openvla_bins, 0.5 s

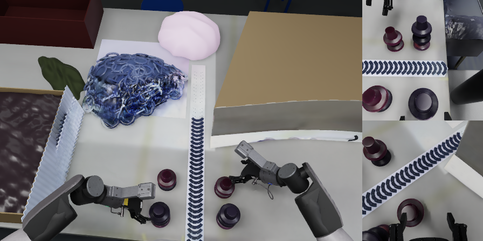R 213 185 1110, -45 7 89, 64 -67 38, 70. L -115 299 1027, 57 40 72, 0 87 -49, 70. Camera 1222, 2 -49 -87

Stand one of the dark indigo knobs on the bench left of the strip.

128 128 128 128 128 128 255 129 130 128 129 128 132 255
